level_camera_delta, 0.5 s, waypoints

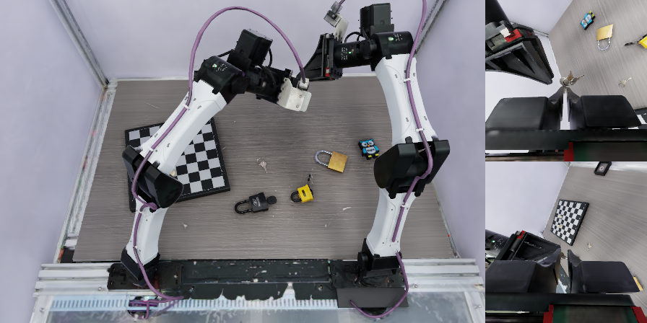R 137 617 602, -84 44 31, 54 70 46, 15. L 97 630 571, 77 58 26, -30 69 -66, 5. Camera 953, -2 87 49, 100 3 0

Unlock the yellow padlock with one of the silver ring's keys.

R499498498500499500499 L501515502497499503495
